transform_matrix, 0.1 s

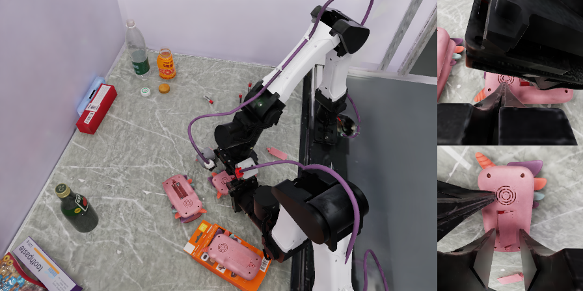R 249 -41 42, 25 23 -94, 68 -73 0, 34. L 267 7 39, 67 -71 -21, -73 -68 1, 0. Camera 216 461 850, 10 -58 -81, -98 -19 1
right matrix: 0.689 0.679 0.255 0.249 0.638 -0.734 0.232 -0.041 0.345 0.003 -0.939 0.042; gripper: 0.034
left matrix: 0.150 -0.731 0.666 0.267 -0.153 -0.682 -0.715 0.007 0.977 0.006 -0.214 0.039; gripper: 0.000

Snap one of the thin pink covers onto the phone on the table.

right matrix: 0.716 0.679 0.164 0.244 0.662 -0.734 0.151 -0.048 0.223 0.000 -0.975 0.047; gripper: 0.033
left matrix: 0.165 -0.733 0.659 0.266 -0.173 -0.680 -0.713 0.008 0.971 0.004 -0.239 0.036
